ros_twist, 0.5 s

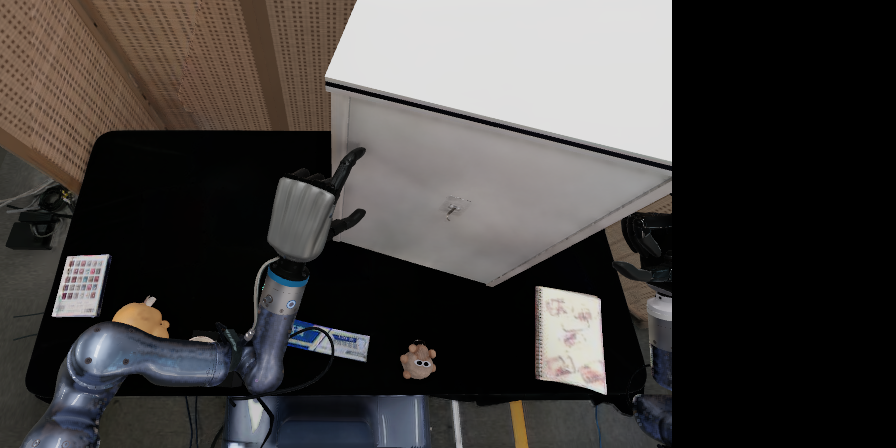R 381 -403 470, 2 84 53, 87 -28 41, 90, tips -12 81 134, -18 155 142, -21 85 84, -35 80 71, -51 87 61. L 466 -68 422, 60 -72 -34, 52 3 85, 88, tips -18 84 133, -12 158 137, 6 84 83, 22 84 71, 39 90 64. Camera 218 -34 886, 38 -1 -93, 0 -100 1

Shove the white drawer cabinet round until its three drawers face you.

right_twist: {linear: {x: -0.007, y: 0.015, z: -0.002}, angular: {x: 0.01, y: 0.00, z: 0.03}}
right_gripper: {position: 0.095}
right_thumb: {thumb_x: 0.000, thumb_y: 0.000, thumb_z: 0.000}
right_index: {index_x: 0.000, index_y: 0.000, index_z: 0.000}
right_middle: {middle_x: 0.000, middle_y: 0.000, middle_z: 0.000}
right_ring: {ring_x: 0.000, ring_y: 0.000, ring_z: 0.000}
right_little: {little_x: 0.000, little_y: 0.000, little_z: 0.000}
left_twist: {linear: {x: 0.008, y: 0.014, z: 0.000}, angular: {x: 0.02, y: -0.02, z: 0.01}}
left_gripper: {position: 0.095}
left_thumb: {thumb_x: 0.000, thumb_y: 0.000, thumb_z: 0.000}
left_index: {index_x: 0.000, index_y: 0.000, index_z: 0.000}
left_middle: {middle_x: 0.000, middle_y: 0.000, middle_z: 0.000}
left_ring: {ring_x: 0.000, ring_y: 0.000, ring_z: 0.000}
left_little: {little_x: 0.000, little_y: 0.000, little_z: 0.000}
